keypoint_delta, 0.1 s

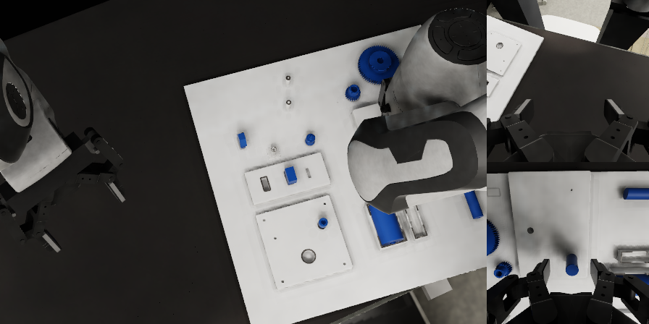R 213 959 332, 0 100 0, 27 0 -96, 51. L -184 828 193, 30 88 -37, -77 0 -64, 85. Camera 1017, 0 95 30, 100 0 0

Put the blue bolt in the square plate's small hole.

R500500498501501499501500499 L500500500497500497503500503
